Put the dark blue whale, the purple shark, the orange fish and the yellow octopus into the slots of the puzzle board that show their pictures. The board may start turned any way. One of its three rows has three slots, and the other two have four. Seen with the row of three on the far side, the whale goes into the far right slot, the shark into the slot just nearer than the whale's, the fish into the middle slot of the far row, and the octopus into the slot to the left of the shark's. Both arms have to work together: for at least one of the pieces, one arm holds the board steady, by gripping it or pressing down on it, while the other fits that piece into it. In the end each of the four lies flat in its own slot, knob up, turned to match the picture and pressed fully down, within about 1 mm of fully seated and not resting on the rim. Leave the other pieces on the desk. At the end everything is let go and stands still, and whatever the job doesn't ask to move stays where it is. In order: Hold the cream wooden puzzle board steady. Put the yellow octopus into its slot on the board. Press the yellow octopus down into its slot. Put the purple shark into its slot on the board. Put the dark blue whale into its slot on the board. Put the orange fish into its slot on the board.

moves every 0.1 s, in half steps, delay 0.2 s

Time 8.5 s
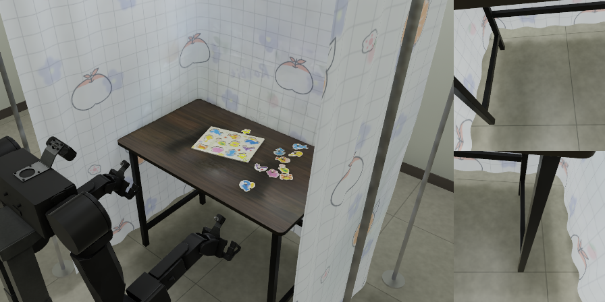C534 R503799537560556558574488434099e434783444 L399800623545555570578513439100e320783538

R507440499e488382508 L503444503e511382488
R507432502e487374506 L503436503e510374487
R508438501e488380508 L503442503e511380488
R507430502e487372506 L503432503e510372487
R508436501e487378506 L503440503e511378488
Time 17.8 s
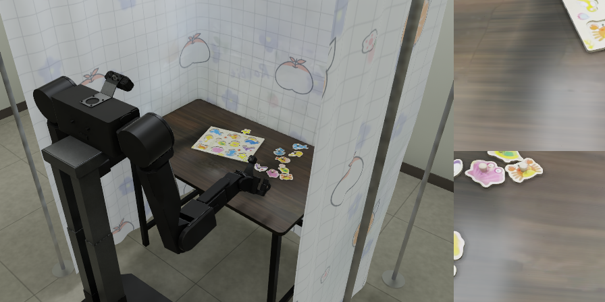C534 R533782602556554562579488440099e469759504 L424783681541554573582513444100e351759589

B520503503
B520503503
B520503503
B520503503
B520503503
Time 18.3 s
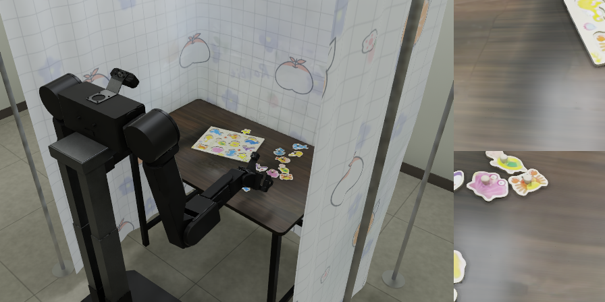C534 R536782608556554563579488440099e472759510 L426783686541554574582513445100e354759594

B521503503
B521503503
B521503502
B521503502
B520503502
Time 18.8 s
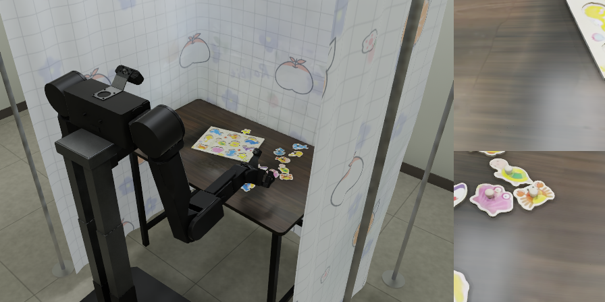C534 R538782615555554563580488441099e475759516 L428783692540554574583513445100e356759599

B520503503
B520502503
B520502503
B520502503
B521503503
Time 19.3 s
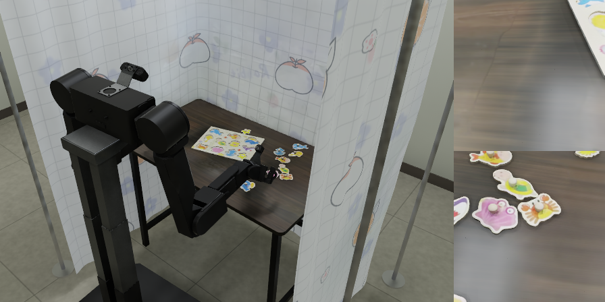C534 R541782621555554563580488441099e478759522 L430783697540554574583513446100e359759604

B521503502
B521503502
B521503503
B520503503
B520503503
